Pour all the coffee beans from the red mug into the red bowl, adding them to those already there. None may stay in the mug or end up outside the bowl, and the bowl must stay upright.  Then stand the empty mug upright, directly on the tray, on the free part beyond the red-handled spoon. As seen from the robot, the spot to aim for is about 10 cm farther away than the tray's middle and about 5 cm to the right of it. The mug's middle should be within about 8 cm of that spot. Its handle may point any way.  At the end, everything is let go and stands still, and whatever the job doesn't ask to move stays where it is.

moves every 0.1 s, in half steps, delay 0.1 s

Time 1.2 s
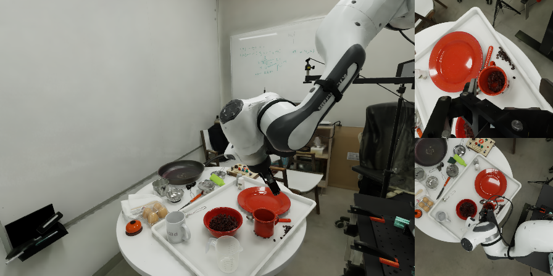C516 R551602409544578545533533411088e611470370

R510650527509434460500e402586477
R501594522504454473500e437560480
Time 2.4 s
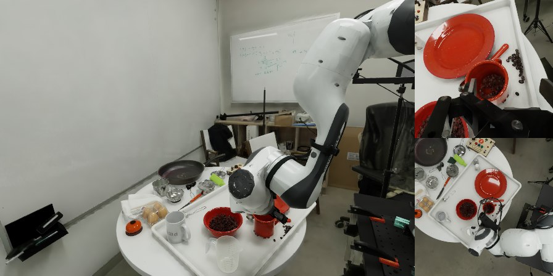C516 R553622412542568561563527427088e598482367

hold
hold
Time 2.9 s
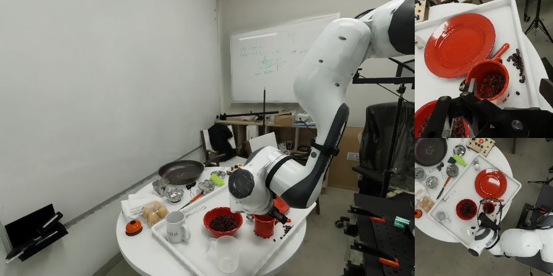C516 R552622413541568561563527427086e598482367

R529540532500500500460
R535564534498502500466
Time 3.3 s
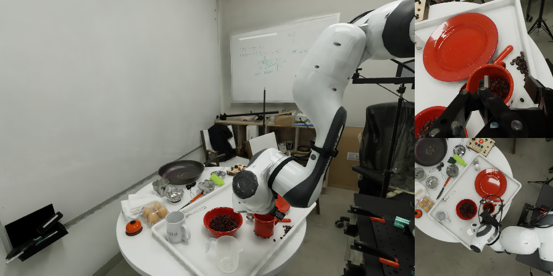C516 R555627418540568561564526428044e596484368

R523574519
R516574512
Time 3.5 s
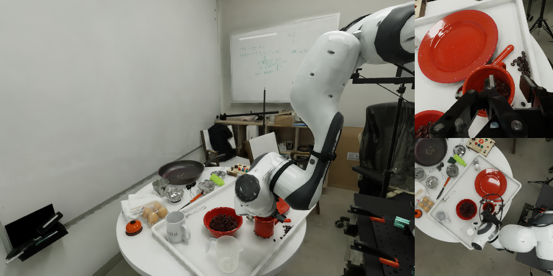C516 R557631420540568561565525428040e594486369

R509568507
R503564506
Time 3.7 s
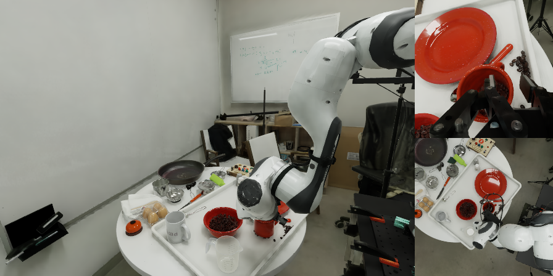C516 R559635420540568561565525428040e593488369

R499550506502506502500
R497538505503506504500
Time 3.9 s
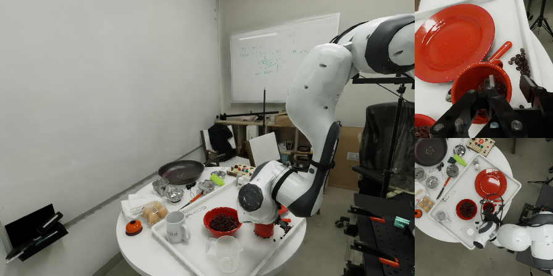C516 R559638420541568561565525428040e591490369

R497526505503506504488
R497520505503504504488
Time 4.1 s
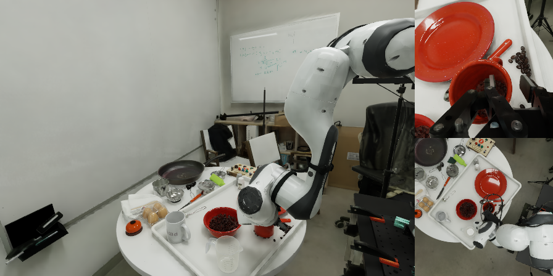C516 R559639420541568561565525428038e591491369

R499516504502504502463
R501516504502504502472
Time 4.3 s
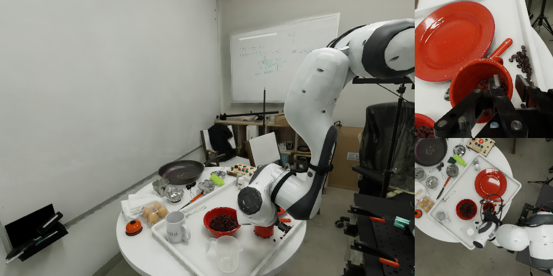C516 R558639421540568561565526428027e591492370

R502514502500504502473
R502510502500504502484
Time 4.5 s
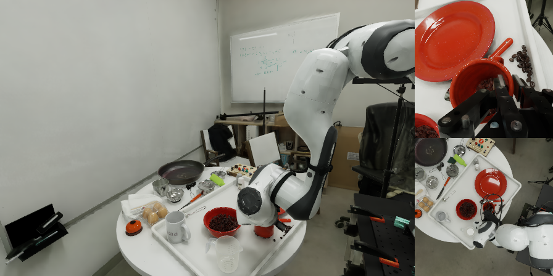C516 R558639421540568561565526428010e591492370

R502508502500504502490
R502506502500504502490
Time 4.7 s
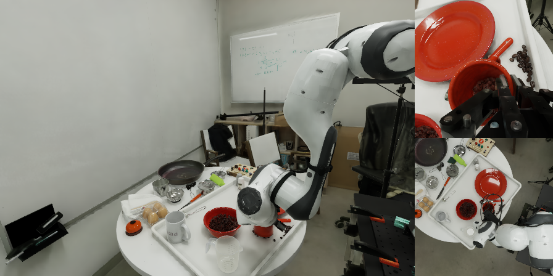C516 R558639421540568561564526428010e591492370

R502486502500504502490
R502468500
R502432500
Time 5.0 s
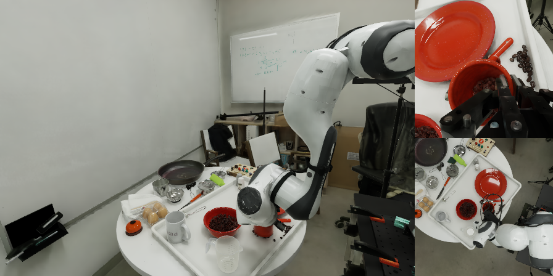C516 R558639421540568561564526428010e591491370

R502398500
R506360497498502500490
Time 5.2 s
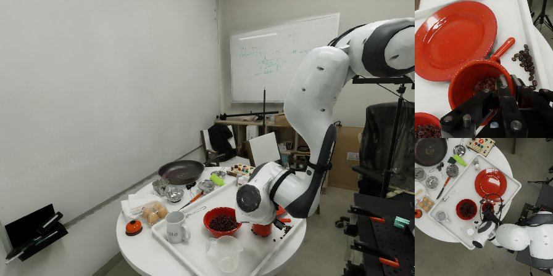C516 R556636421539569561564528428010e593489370

R509336495496502501490
R500342486485500510490
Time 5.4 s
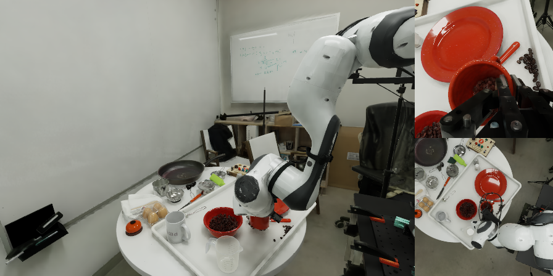C516 R554626422538569562564529429010e597483370

R491356481474498520490
R479394477467496527490
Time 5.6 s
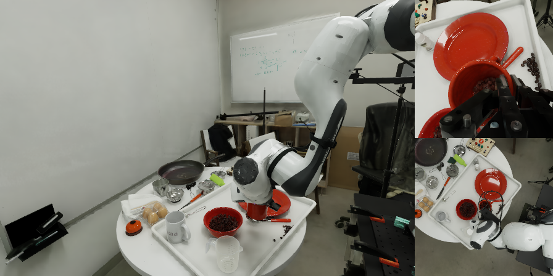C516 R551615422534573560564529428010e604476370

R466428474462494531490
R454462472460494534490
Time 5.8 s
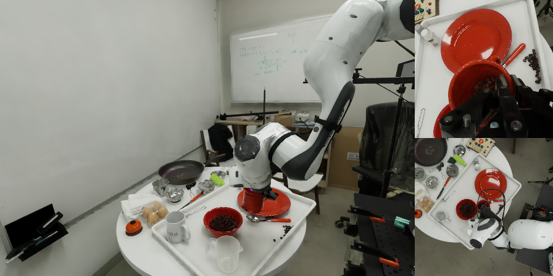C516 R547609421526580554563528427010e610471371

R443482469458494534490
R431498467458492534490
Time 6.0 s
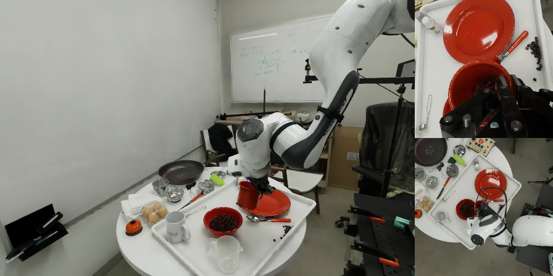C516 R542607420517587546561527426010e614468373

R423504468460492534490
R446504475471494522490
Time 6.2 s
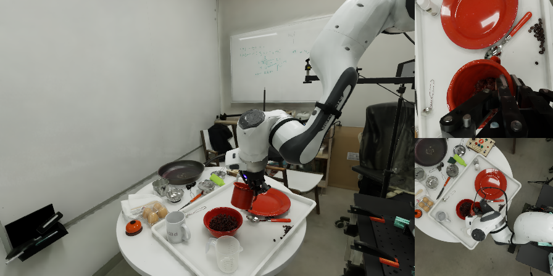C516 R535607418508592537561525425010e615468375

R442506476472494520490
R432512473471494522490
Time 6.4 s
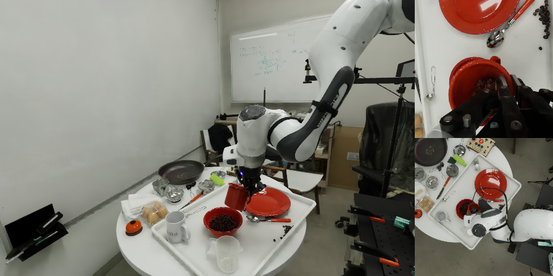C516 R531607417502595532561524424010e615468376

R434514475472494520490
R424518478472494520490
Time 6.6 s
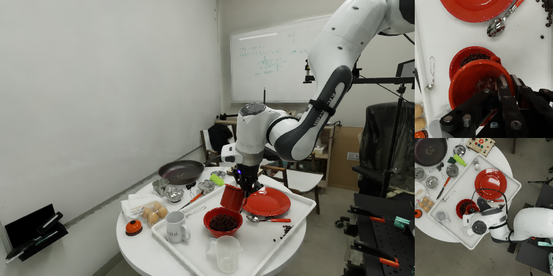C516 R527607415496597525561523424010e615469378

R419522481472494520490
R417522481472494520490
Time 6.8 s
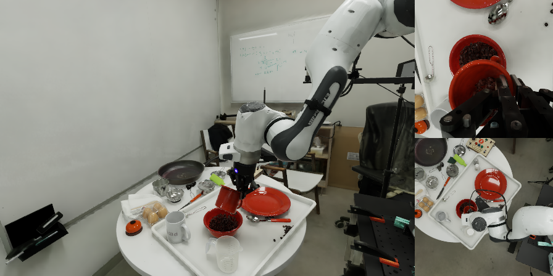C516 R522608414491598519561521423010e614470380

R421522483476496517490
R431522485478496515490
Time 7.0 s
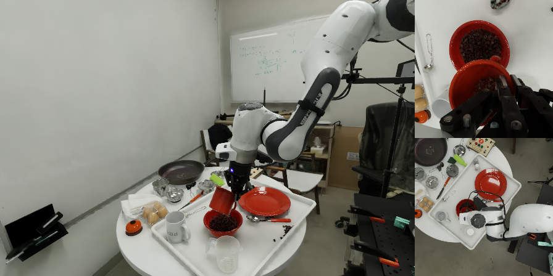C516 R517609413486598514561520423010e612472383

R440518486482496513490
R450516487483498510490
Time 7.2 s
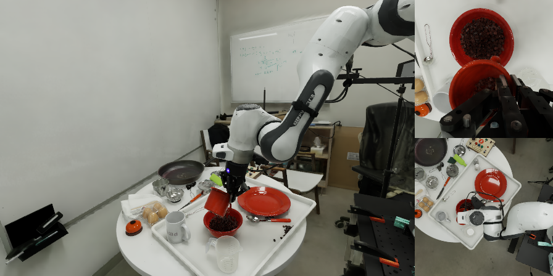C516 R513610412482598510561518423010e611473385

R456512488487498508490
R462510487487498508490
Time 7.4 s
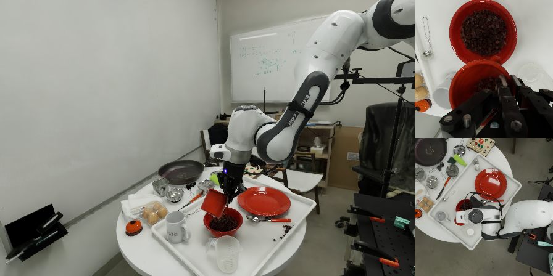C516 R511610412480598507561518423010e610475387

R464510487489498508490
R466510487489498508490
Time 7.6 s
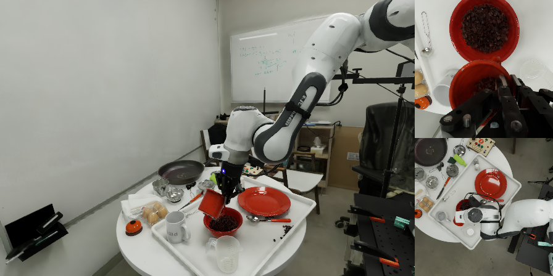C516 R509611412479598505561517423010e610476388

R468510488489500508490
R472508490489500506490
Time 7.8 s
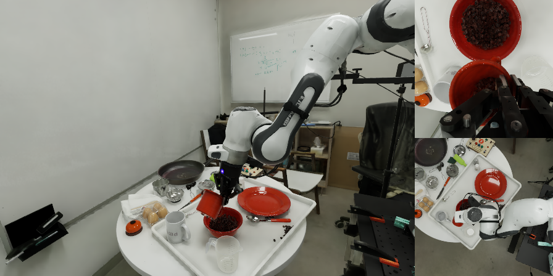C516 R507611411477597504561517423010e609476389

R477508491490500503490
R483506492492500503490
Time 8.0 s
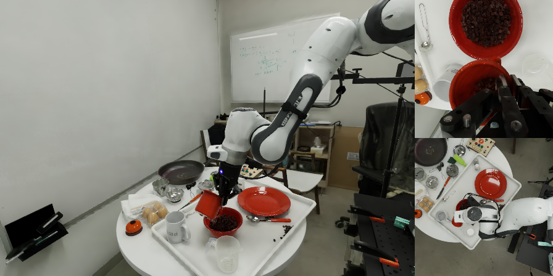C516 R506611411477597503561517423010e609477390

R485504492494500503490
R487504492
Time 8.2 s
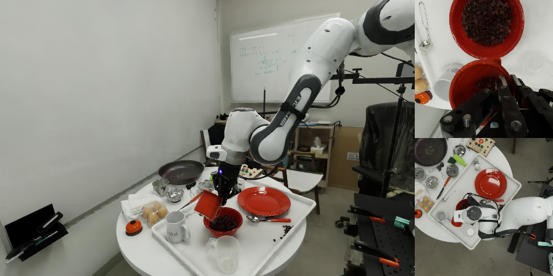C516 R506611411477597502561517423010e609477390

R488504489
R489504493
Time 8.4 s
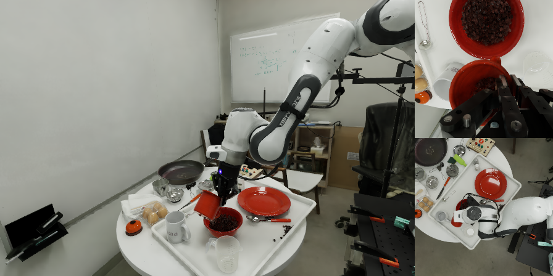C516 R505611411476597501561516422010e609478390

R494504497
R496502499
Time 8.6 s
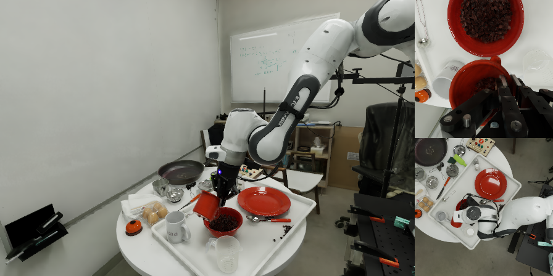C516 R505612410476597500561516422010e608478391

hold
hold
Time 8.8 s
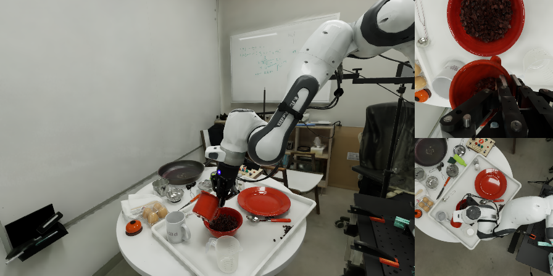C516 R504612410476597500561515422010e608478391

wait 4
R504500501491500507490
R505500505482500515490
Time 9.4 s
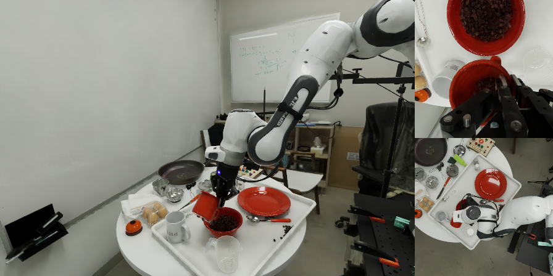C516 R504612410475597499561515422010e608478392

R512502511471500522490
R520508515465500527490
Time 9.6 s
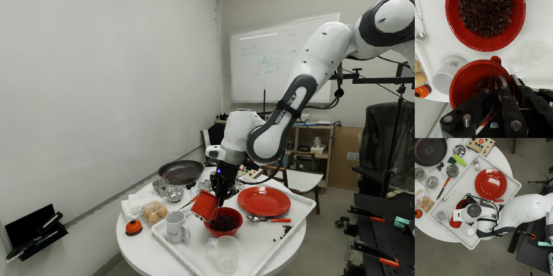C516 R503611410470595493560513421010e611479397

R523512517462500531490
R522516513458500534490
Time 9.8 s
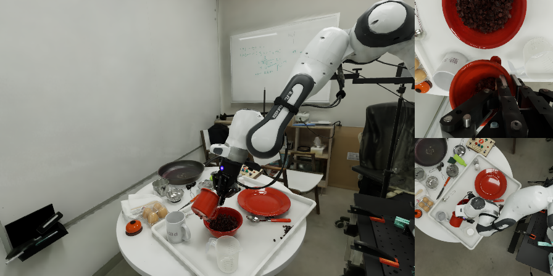C516 R505611412463592484559510420010e615481405

R517524506457500536490
R510528503457500536490
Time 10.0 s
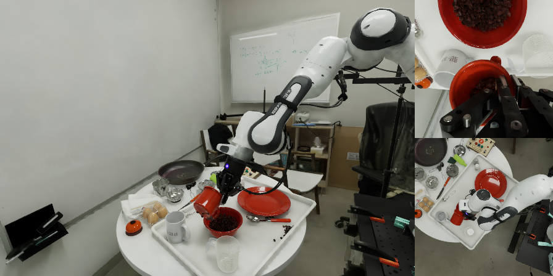C516 R507612414456586475558506419010e622486416

R504534497455500539490
R499536494453500541490
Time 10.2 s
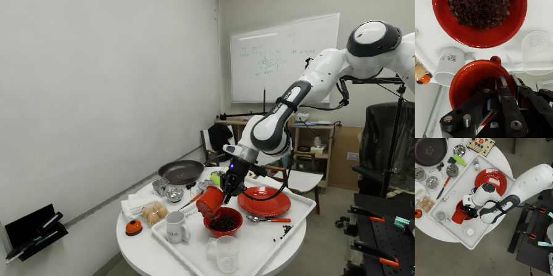C516 R509614416449579466558502419010e630494426

R497538490453500541490
R493536493453500541490
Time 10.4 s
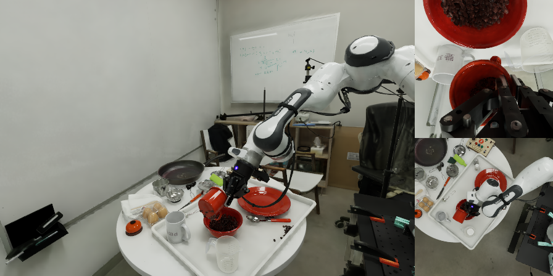C516 R511617417443571459557499418010e638504435

R486526490464498531490
R486520488466496531490
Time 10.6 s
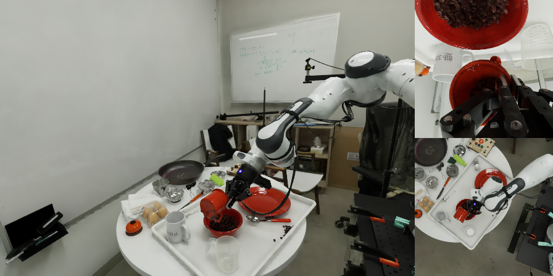C516 R511620418436561454556496417010e645516441

R486516486468494529490
R490512483469494526490
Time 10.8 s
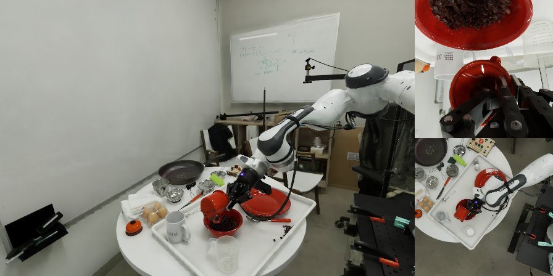C516 R511622419432554450556494417010e649525443

R492508483478492519490
R496508482478492519490
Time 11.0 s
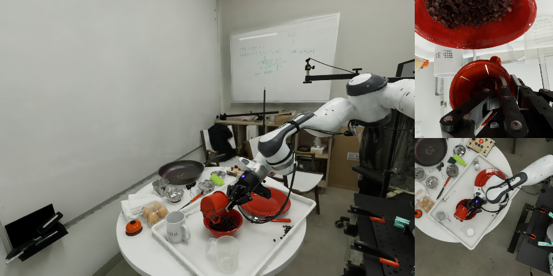C516 R511623420429547447556492417010e653532444

R497506480478492519490
R499506478478490517490e520566497
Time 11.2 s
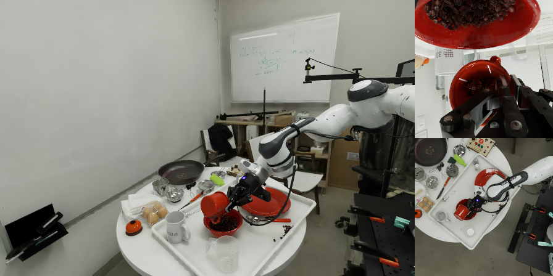C516 R511624420427542446556490418010e655538445

R501508480476492519490e518566496
R502508482475492522490
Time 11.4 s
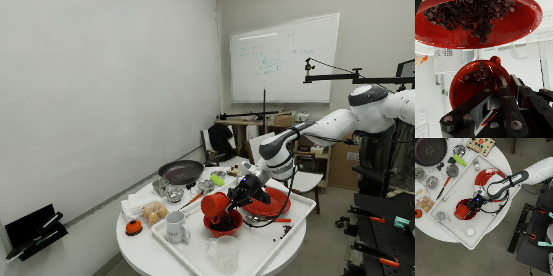C516 R511625420426536444556489418010e657542445

R501504480480492517490
R501500478486492512490
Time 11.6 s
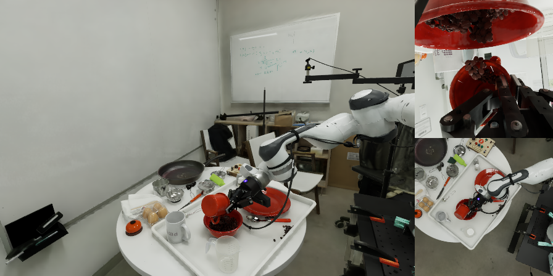C516 R511626421424530442557488419010e659546444

R498496474491492507490
R498492470492490503490
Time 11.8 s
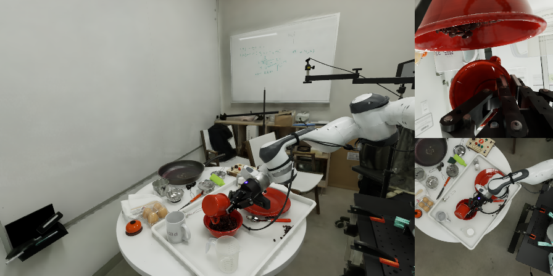C516 R511626422423528442556487418010e659549444

R500490470494490503490
R502492469496490501490
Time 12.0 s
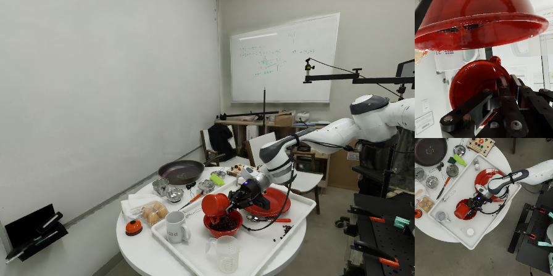C516 R511626421423526441557487419010e659549444

R503496475496492501490
R502502482498494500490
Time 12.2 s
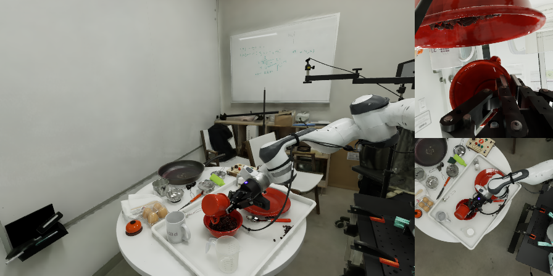C516 R511625419424525440559487420010e659549444

R500504488
R499506494
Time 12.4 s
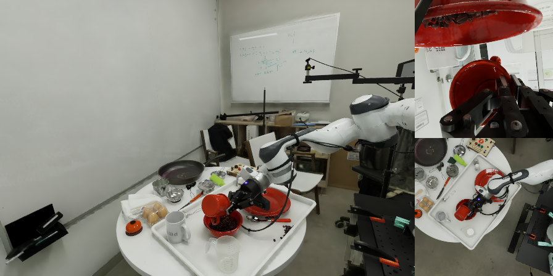C516 R511624418425525438560486421010e659549444

R500506498
R502506502
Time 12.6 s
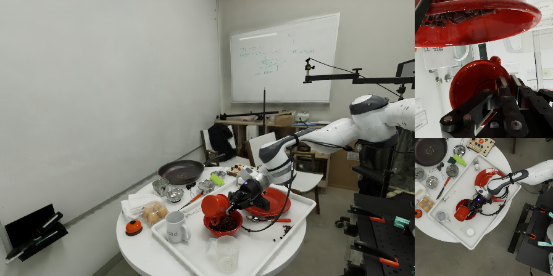C516 R511624417425525438560486422010e659549444

R503506504
R502506502
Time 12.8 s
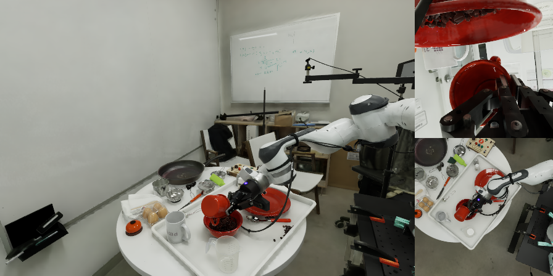C516 R511625418425525438560486421010e659549444

R502504502
hold
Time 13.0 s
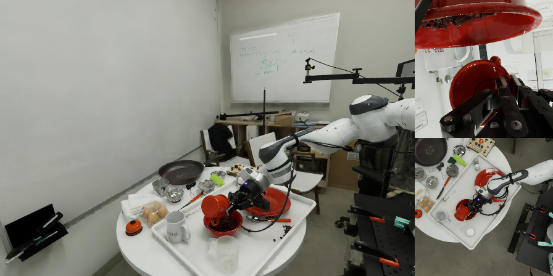C516 R511625418425525438560486421010e659549444

hold
hold
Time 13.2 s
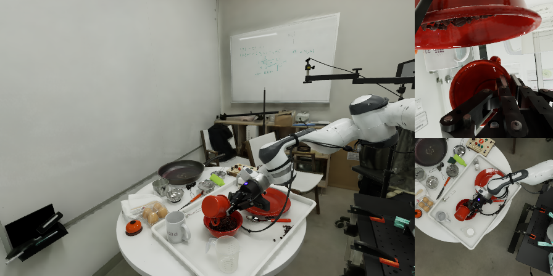C516 R511625418425525438560486421010e658549444

R502488502509498493490
R503476504518496485490
R506462511531494476490
R510450517544492466490e448318501
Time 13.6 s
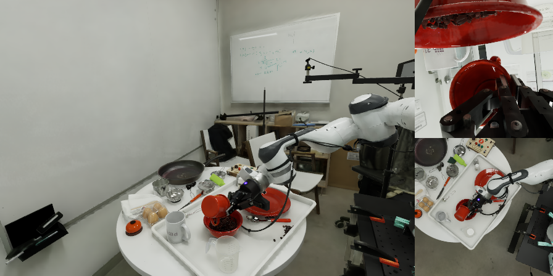C516 R510624419426528438561488422010e657545444

R516448526551490459490e436288489
R523452535556490454490
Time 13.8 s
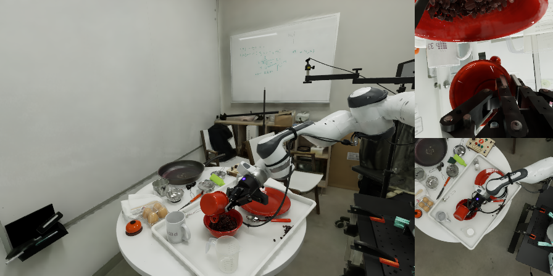C516 R510620420430538440562491422010e654536444

R531464552558492452490
R539478565560494451490
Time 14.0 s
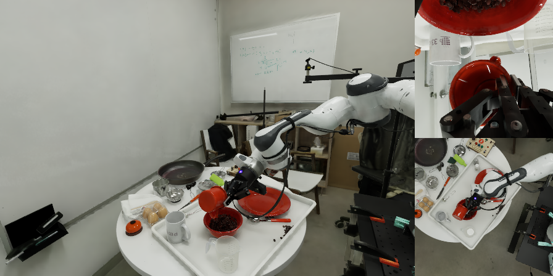C516 R509616422436550442564495424010e648523443

R543488581560494453490
R545492591561496457490
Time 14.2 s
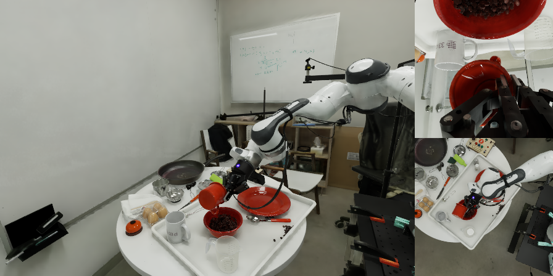C516 R510614426442563448566498425010e643511439

R544492597559496460490
R541490603557496460490
